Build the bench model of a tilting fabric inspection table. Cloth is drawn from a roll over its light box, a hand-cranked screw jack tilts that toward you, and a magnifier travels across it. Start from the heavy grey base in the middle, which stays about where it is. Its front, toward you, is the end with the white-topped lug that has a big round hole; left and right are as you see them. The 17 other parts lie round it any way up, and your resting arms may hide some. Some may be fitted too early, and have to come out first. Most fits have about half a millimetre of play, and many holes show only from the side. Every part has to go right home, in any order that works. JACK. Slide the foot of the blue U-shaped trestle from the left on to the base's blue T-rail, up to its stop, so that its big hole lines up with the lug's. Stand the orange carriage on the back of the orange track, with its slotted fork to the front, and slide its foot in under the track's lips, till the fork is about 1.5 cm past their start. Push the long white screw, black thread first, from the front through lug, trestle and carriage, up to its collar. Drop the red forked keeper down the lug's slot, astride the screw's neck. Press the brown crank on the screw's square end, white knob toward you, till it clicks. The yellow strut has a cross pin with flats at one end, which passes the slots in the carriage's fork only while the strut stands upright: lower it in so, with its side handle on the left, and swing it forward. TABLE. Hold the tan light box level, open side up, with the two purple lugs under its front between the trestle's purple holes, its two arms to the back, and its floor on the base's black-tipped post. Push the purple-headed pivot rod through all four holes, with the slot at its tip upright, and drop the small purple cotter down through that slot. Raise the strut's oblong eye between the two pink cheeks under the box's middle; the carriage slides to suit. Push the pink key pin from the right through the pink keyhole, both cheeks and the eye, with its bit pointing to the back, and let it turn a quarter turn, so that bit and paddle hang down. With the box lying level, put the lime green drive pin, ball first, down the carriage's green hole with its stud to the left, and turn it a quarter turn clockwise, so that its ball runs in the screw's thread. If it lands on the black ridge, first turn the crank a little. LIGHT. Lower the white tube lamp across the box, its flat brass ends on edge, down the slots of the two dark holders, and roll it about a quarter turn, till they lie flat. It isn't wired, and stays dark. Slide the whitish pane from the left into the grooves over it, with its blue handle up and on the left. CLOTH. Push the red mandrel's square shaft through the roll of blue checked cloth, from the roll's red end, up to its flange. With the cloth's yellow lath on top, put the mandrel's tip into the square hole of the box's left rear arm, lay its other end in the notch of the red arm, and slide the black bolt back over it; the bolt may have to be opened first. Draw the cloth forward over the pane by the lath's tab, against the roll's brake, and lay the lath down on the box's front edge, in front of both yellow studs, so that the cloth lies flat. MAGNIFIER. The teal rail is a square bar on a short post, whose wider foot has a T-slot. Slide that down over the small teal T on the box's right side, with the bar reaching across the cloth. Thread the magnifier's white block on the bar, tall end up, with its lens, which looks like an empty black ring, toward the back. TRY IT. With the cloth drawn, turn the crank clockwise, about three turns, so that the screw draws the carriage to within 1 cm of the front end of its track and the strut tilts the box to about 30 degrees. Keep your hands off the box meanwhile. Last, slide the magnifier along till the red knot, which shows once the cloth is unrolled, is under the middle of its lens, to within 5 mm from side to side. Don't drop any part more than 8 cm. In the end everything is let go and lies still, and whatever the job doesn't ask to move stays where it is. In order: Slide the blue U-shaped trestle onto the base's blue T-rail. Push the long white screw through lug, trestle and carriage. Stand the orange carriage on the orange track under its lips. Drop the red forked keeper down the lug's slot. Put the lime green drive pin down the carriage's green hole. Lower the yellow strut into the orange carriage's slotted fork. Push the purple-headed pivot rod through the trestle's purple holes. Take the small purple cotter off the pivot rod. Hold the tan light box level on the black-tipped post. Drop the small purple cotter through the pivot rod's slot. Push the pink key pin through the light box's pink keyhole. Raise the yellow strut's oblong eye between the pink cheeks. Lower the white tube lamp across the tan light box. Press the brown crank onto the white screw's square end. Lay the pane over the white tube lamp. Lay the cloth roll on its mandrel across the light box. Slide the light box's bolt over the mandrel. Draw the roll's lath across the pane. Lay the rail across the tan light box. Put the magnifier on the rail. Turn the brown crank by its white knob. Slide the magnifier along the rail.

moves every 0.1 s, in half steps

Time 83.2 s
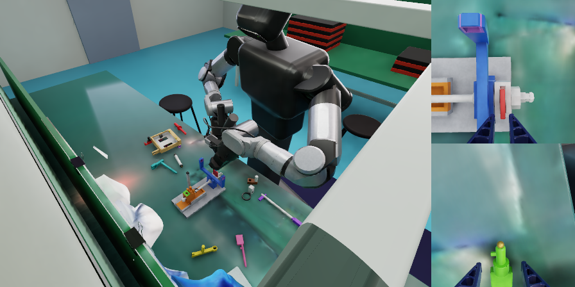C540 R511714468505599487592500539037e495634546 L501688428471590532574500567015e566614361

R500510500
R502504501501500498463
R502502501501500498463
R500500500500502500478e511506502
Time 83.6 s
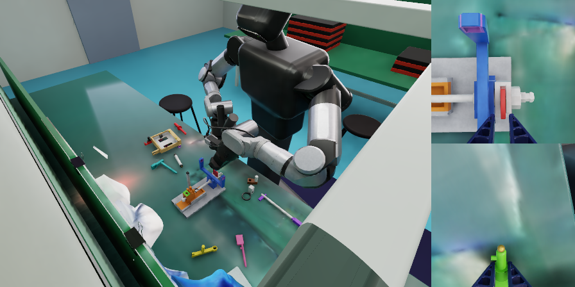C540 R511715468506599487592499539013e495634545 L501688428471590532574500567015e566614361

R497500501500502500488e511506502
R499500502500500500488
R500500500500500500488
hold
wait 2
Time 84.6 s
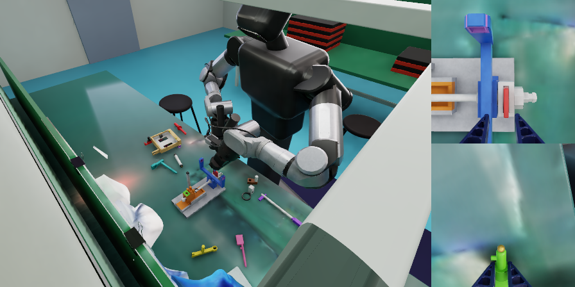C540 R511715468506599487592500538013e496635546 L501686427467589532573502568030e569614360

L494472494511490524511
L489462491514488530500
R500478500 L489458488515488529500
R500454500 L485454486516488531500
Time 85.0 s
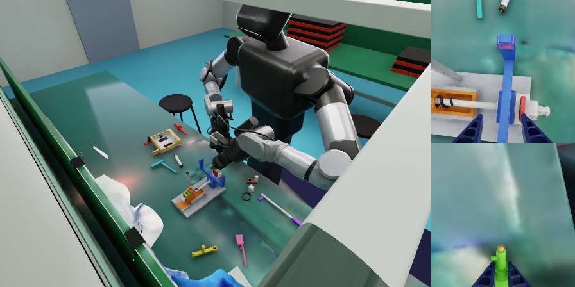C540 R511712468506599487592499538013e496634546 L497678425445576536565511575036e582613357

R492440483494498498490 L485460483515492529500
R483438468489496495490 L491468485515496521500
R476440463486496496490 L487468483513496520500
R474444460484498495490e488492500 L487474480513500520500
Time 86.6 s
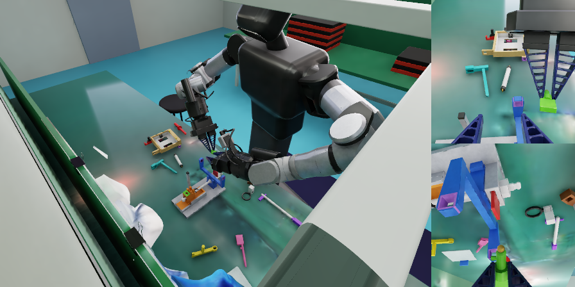C540 R496670436529582451587498549013e483628538 L495655418440535572578504563036e581582351

R468440446482498491490 L512464477497524493500
R479462466487500494490 L496484491498512496500e494490501
R486476477490500496490 L497494501498508496500e501508498
R490480482495500497490 L494492498499504497500
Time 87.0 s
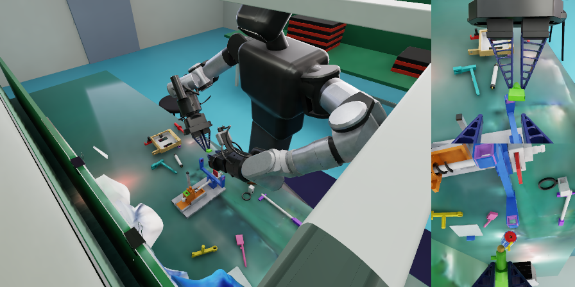C540 R492662430533576444587499550013e481627533 L496651416449538577584502555036e579576352

R492482486495498497490 L497494501501504498500
R494484487 L499496502
R495488490497500498490 L500500500499504497500
R496490491 L499498502e506512499
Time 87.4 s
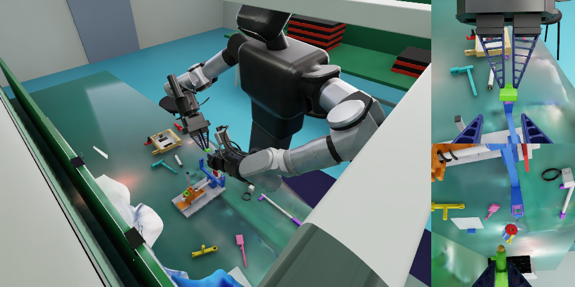C540 R491659427534574443586500551013e480627531 L496650417451539578585501552036e578576352

R495492492497500498490 L497498501e511518498
R498490492 L497496498500500500500
R497490493497500498490 L498498499501502498500
R497492493
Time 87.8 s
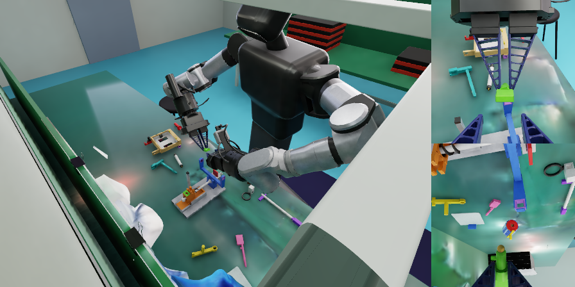C540 R490658426535573441586500551013e480627531 L495650417452539579586500552036e579577352

R498496496
R501496498 Le506510499
Le506510499
hold
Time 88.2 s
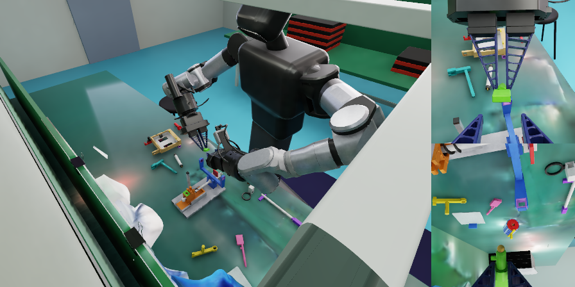C540 R490658426535573441586500551013e480627530 L496650417453539579586500551036e579578351

hold
hold
hold
hold
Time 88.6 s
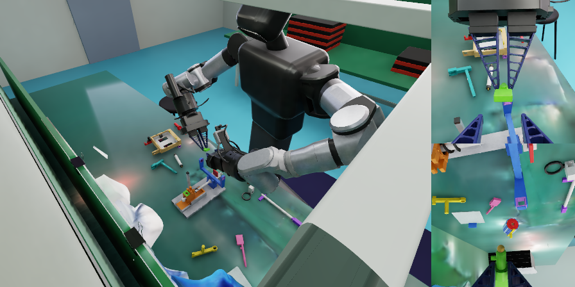C540 R490658426535573441586499551013e480627530 L495650417453539579586500551036e579578351

hold
hold
L493506515
L487512525498502499500
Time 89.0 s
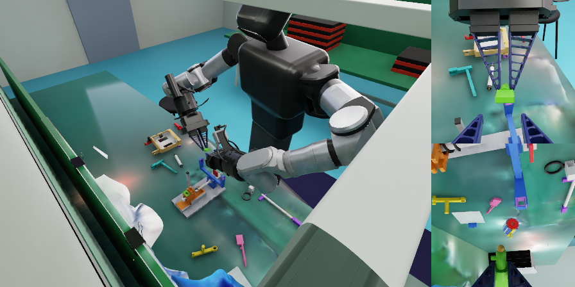C540 R490657426535573441586499551013e480627530 L494651418453539579586500551036e578579351

L487512527
L492506516
L492506512
L491504514
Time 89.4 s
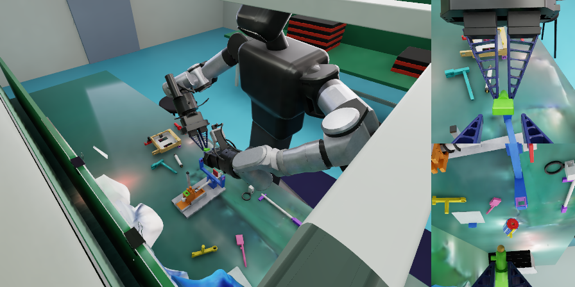C540 R490657426535573441586499551013e480627530 L493652421453540579586500551036e575581352

L493506515e497518501
L494506513e500518500
L495504511
L495504511
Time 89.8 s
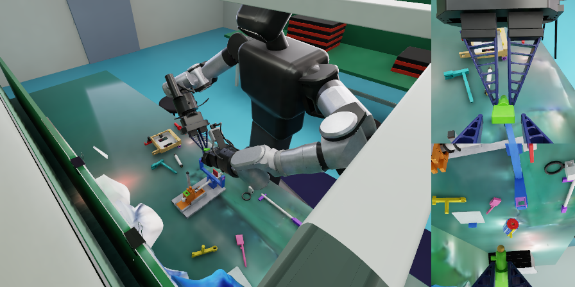C540 R490657426535573441586499551013e480627530 L491653423453540579586500551036e574583352

L494504513
L495502511
L497502505500500500464
L499500502500500500464
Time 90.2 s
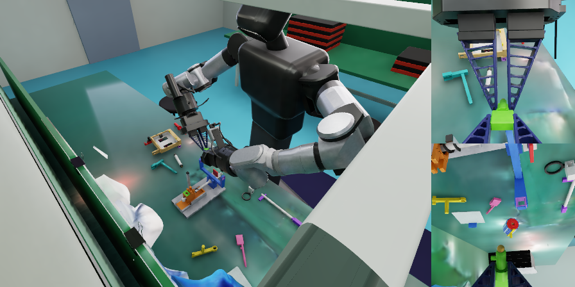C540 R490657426535573441586500551013e480627530 L491654425454540579586500551020e573584352

L499500502500500500480
L499500502500500500482
L499500502500500500482
L499500502500500500482
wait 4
R501500498500500500516
R501500498500500500516
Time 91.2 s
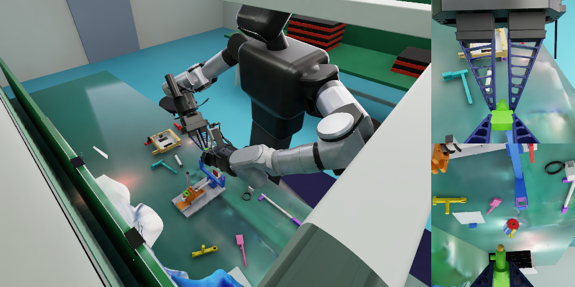C540 R490657426535573441586500551020e480627530 L491654425453540579586500551019e573584352

R501500498500500500512
hold
hold
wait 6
R494488510
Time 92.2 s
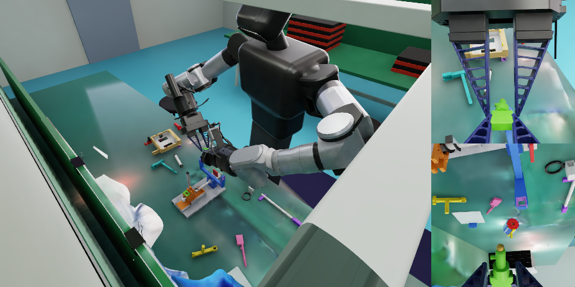C540 R490657426535573441586499551027e479627531 L491654425454540579586500551019e573584352

R487474520
R478468531500506496540 L506494487499496497490
R473466535502512489540 L509486475499492494490
R477488525507518481529 L501500477498480489490
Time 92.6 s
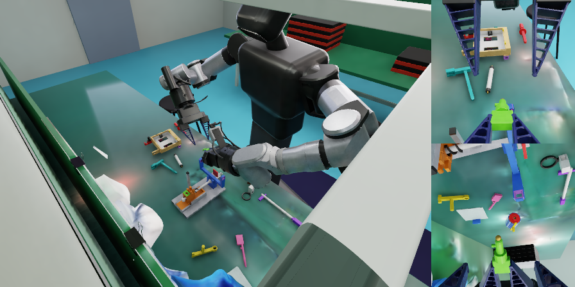C540 R486651431536571440589493546063e479624535 L491652422450542576583498555019e575581352

R484506511508524477510 L490514486496472483490
R487516506507526474500 L491520492498470480490
R487514506507524474500 L488518490496470481490
R485514505508524472500 L489520488496470481490
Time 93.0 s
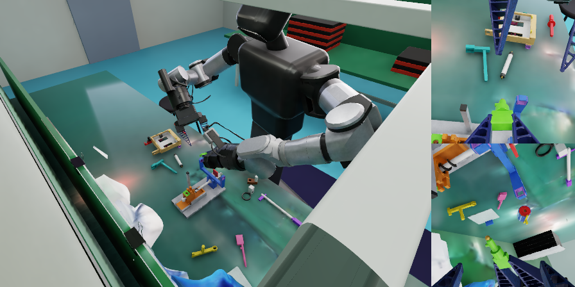C540 R483654433538568437592474528069e481626538 L488656419441551562567488573019e576577352

R486514503507526474500 L488518490497470482490
R486516503507526474500 L489522491497470479490
R485516502507524474500 L488520490496472481490
R483516501506526473500 L486520489496472481490
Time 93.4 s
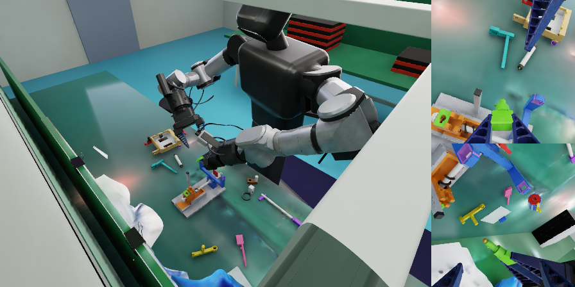C540 R480657433539564434589455509069e484628539 L485660416436561547546481587019e570573354

R483514501507526474500 L487522487497470479490
R485516502508526472500 L487522487496472481490
R484514499507526474500 L487522487496472481490
R486518500507524474500 L485520486497470479490
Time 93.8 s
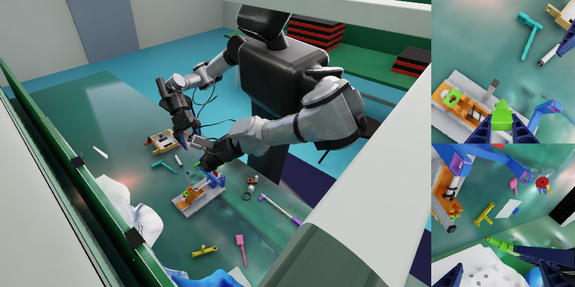C540 R477660433538560430578438490069e486630541 L482664413438572532522477595019e562569358

R486516500507524474500 L484520485497470479490
R487516501507526474500 L481520481494470480490e463504517
R487516501506526475500 L481520481494472480490e467514515
R487518501508526477500 L481518488497470482490
